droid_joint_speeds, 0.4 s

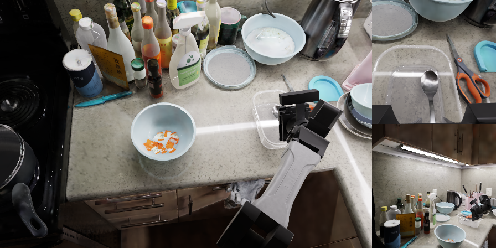R joints -24 152 143 -36 -25 -35, 612 -214 41, 75 13 -65, 30 -94 16, 31. Camera 151 1 778, 48 10 -87, 24 -97 1

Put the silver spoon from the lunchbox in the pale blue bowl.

[0.00, -0.01, -0.03, 0.02, 0.01, 0.00, 1.00]
